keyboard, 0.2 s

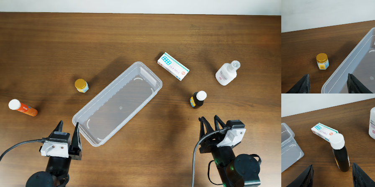R 214 647 111, -16 32 93, 97 24 9, 44. L -207 613 90, 8 21 97, 99 9 -10, 44. Camera 790, 0 96 29, 100 0 0

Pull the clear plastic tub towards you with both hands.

R> a16 r5 w18 k4 q5 l3 x2 L> d8 s1 k6 q5 l3 x2
